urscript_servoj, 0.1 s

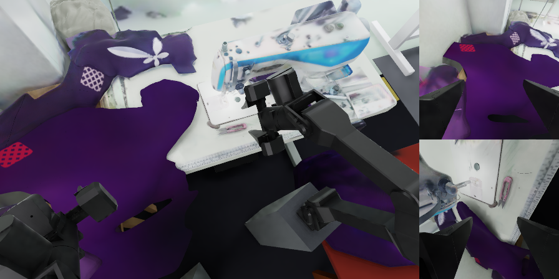R joints -7 68 50 -37 -11 98, 308 -230 136, 57 13 -81, -81 23 -53, 65. L joints 0 69 73 -43 0 0, 351 228 277, 77 -1 -63, -1 -100 0, 86. Camera 135 42 755, 29 -23 -93, -62 -79 0
servoj([-0.1161, 1.1943, 0.8712, -0.6538, -0.2000, 1.7139]) # right
rq_move(61) # right
servoj([0.0015, 1.2081, 1.2759, -0.7557, 0.0087, 0.0038]) # left
rq_move(1) # left

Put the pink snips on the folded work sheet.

servoj([-0.1439, 1.3057, 0.8328, -0.5653, -0.2381, 2.0512]) # right
rq_move(84) # right
